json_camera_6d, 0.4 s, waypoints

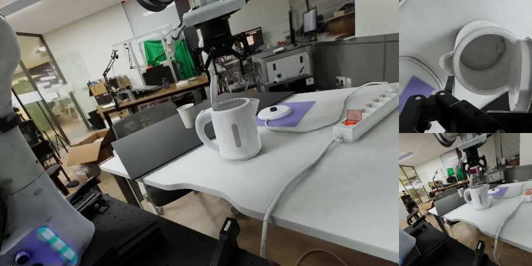R 78 -149 548, 29 89 34, -95 22 23, 89. Camera 307, -29 -89 -34
{"arm": {"position": [0.078, -0.149, 0.548], "rotation": [-0.131, 0.393, -0.910, -0.949, 0.216, 0.230], "gripper": 0.089}}

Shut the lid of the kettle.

{"arm": {"position": [0.139, -0.128, 0.552], "rotation": [-0.123, 0.388, -0.914, -0.933, 0.269, 0.240], "gripper": 0.088}}
